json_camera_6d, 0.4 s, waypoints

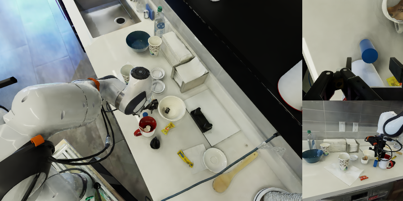R -33 68 910, 1 49 87, 95 -27 14, 60. Camera 927, 0 -45 -89
{"arm": {"position": [-0.033, 0.068, 0.910], "rotation": [-0.299, -0.832, 0.468, 0.954, -0.266, 0.136], "gripper": 0.060}}

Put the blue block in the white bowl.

{"arm": {"position": [-0.030, 0.084, 0.944], "rotation": [-0.297, -0.827, 0.477, 0.955, -0.263, 0.139], "gripper": 0.060}}
